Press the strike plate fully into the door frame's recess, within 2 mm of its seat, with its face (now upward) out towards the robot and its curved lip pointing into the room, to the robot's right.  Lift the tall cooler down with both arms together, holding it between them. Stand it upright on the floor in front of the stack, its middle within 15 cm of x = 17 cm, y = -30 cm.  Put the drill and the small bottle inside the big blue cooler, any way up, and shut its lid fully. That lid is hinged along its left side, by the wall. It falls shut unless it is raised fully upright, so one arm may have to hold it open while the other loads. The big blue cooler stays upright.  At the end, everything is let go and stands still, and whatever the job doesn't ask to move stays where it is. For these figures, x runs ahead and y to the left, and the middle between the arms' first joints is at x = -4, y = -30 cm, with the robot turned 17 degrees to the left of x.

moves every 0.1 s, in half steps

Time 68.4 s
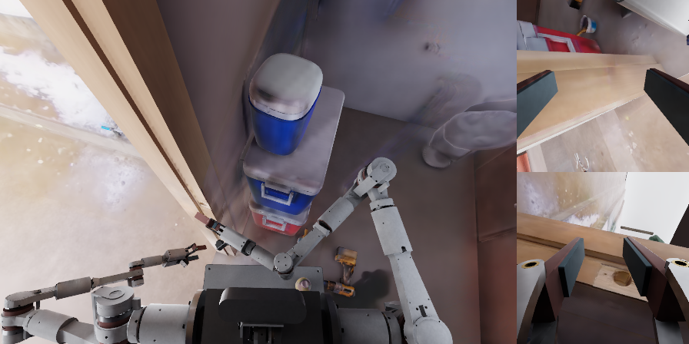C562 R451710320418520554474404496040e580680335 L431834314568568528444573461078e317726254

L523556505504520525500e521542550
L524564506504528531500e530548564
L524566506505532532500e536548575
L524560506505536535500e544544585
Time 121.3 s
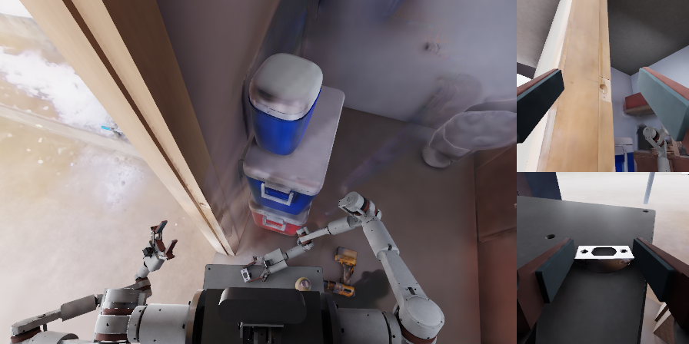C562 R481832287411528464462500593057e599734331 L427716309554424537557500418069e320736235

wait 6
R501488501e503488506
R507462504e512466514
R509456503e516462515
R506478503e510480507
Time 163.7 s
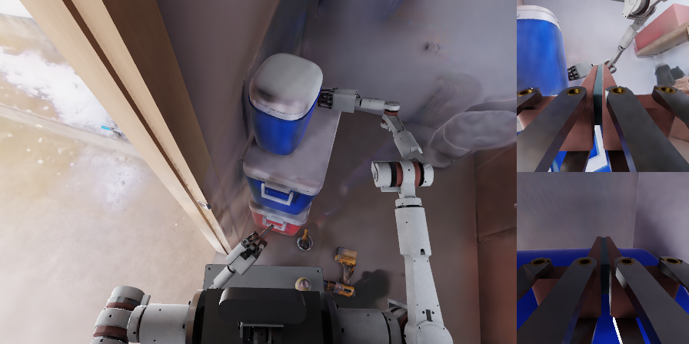C562 R542703441407519532517598492000e605661333 L512731316567456560573522435000e406784199

L518506495e499504510
L503498500
hold
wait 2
R493510499500502500500
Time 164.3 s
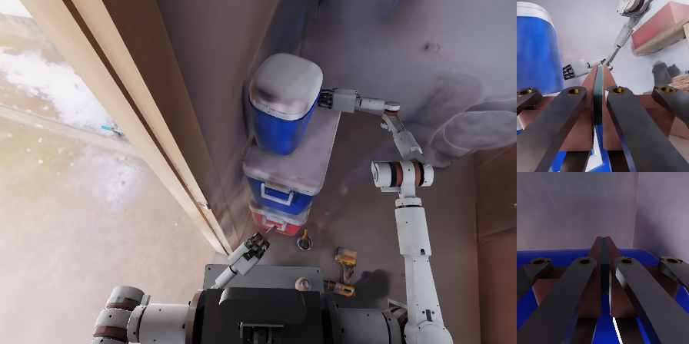C562 R542704441407519532517598492000e605661333 L514731316568457560572523434000e406784200

R486520498
R486522498500502500500
R486524498
R484522496500502500500
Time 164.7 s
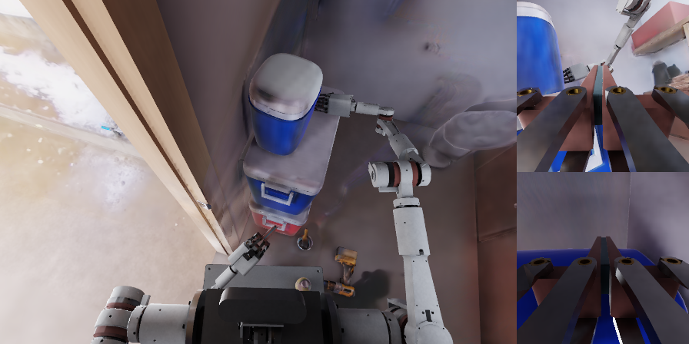C562 R539709440408519533517598491000e603661333 L514731316568457560572523434000e406784200

R486522498
R486524498500502500500
R491516497
R490512493
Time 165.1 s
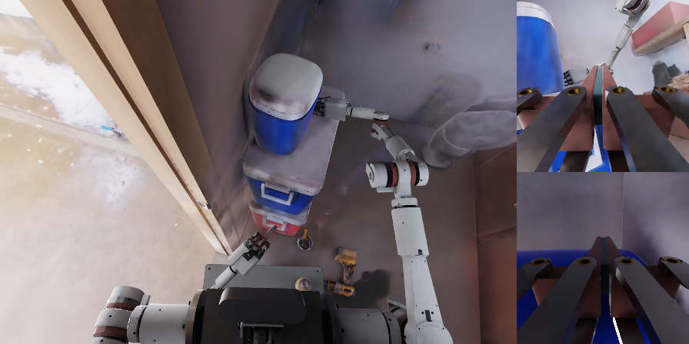C562 R537713440408519535517598491000e602660333 L514731316568457560572523434000e406784200

R486516489500502500500
R484518488
R487508482
R489500476
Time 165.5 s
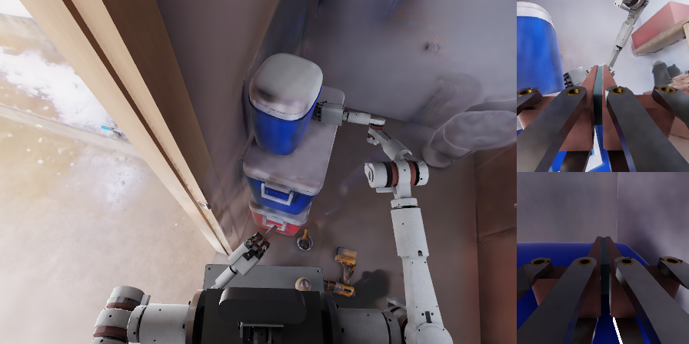C562 R534716437409519536517598491000e600658332 L514731316568457560572523434000e406784200

R491498475
R492500479
R492498476
R491498472
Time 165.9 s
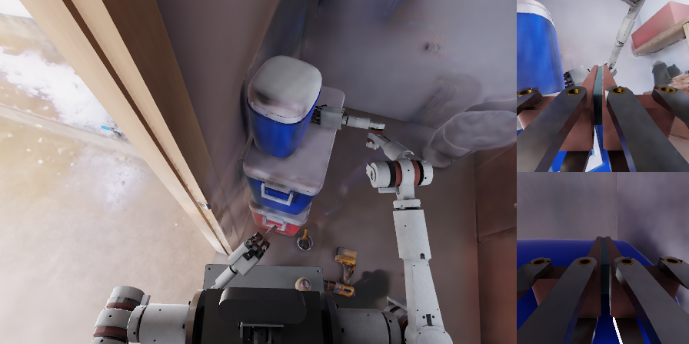C562 R533716432409519537517598491000e599653329 L514731316568457560572523434000e406784200

R491498472
R491498472
R491498472
R491498472
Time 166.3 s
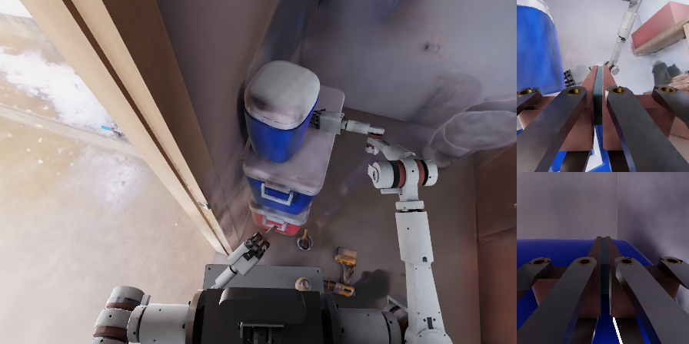C562 R531716426409519536517598491000e598648327 L514731316568457560572523434000e406784200

R491500472
R494498483
R492498482
R489500476
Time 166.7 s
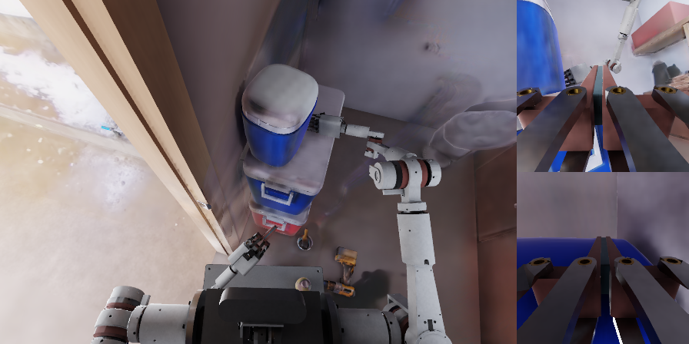C562 R530716422409519537517598491000e598644325 L514731316568457560572523434000e406784200

R489498473
R491498472e508480486
R489498473e510482487
R489496476
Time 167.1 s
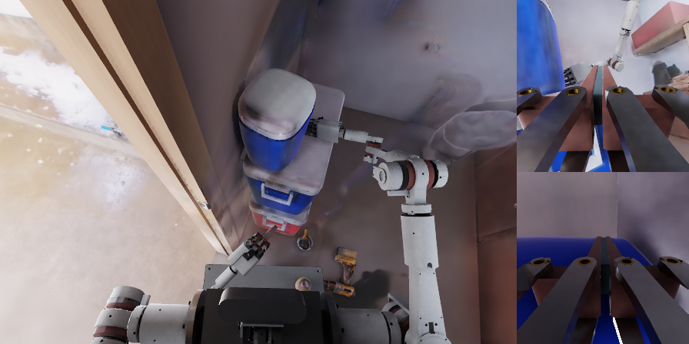C562 R528716416409519536517598491000e598641322 L514731316568457560572523434000e406784200

R491498478
R492498479
R497488494
R502480510
